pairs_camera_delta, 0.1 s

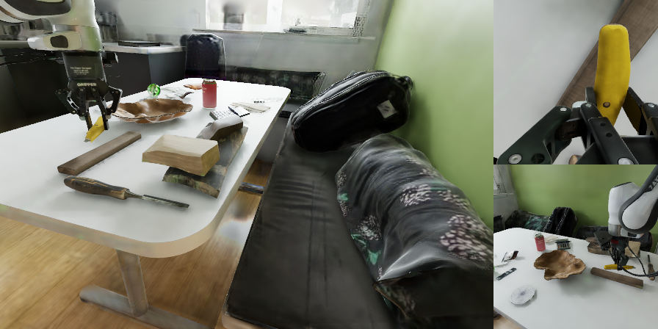R -378 -99 612, -2 92 39, 96 -10 27, 34. Camera 302, 6 -88 -47

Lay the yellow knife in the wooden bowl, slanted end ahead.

position x=+0 y=-26 z=+6 rotation rx=-0.3 ry=-13.2 rz=-6.3 grip=-33
